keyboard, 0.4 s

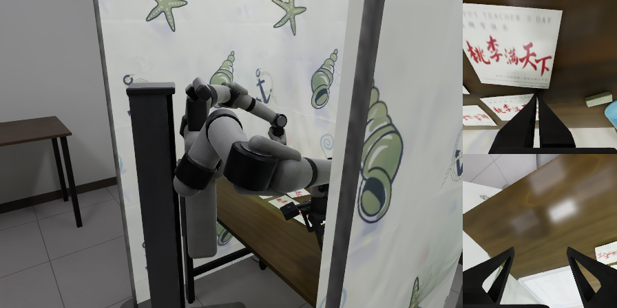R 242 536 782, -1 100 -2, -14 1 99, 89. L 237 603 1414, 10 100 -2, -37 5 93, 3. Base. Camera 616, 0 34 94, 100 0 0

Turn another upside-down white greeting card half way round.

L> d10 r2 s8 q13 x1 B 0 0 0.1
